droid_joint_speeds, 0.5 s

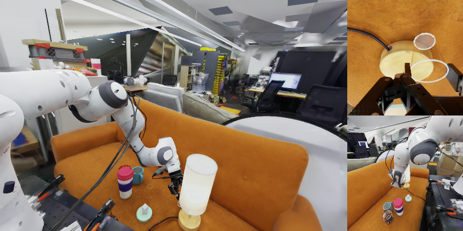R joints 10 87 -32 -82 15 154 95, 548 -283 97, -17 -42 -89, 96 -27 -5, 54. Camera -56 -428 799, 88 33 -34, 38 -92 7

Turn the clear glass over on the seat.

[0.10, -0.21, 0.02, -0.25, 0.01, 0.06, -0.12, 0.39]
